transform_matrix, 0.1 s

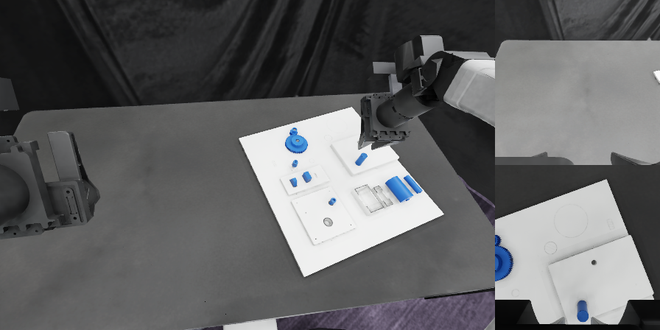R 450 -321 90, 38 -5 -92, -16 -99 -1, 31. L 330 246 232, 73 -1 -68, -3 -100 -1, 74. Camera 157 40 536, 53 -13 -84, -17 -98 4
right matrix: 0.910 -0.155 0.384 0.450 -0.146 -0.988 -0.052 -0.321 0.388 -0.009 -0.922 0.090; gripper: 0.031
left matrix: 0.680 -0.025 0.733 0.330 -0.024 -1.000 -0.012 0.246 0.733 -0.010 -0.681 0.232; gripper: 0.074

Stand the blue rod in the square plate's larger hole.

right matrix: 0.922 -0.164 0.352 0.444 -0.157 -0.986 -0.049 -0.324 0.355 -0.010 -0.935 0.078; gripper: 0.032
left matrix: 0.682 -0.025 0.731 0.330 -0.024 -1.000 -0.012 0.246 0.731 -0.010 -0.682 0.232
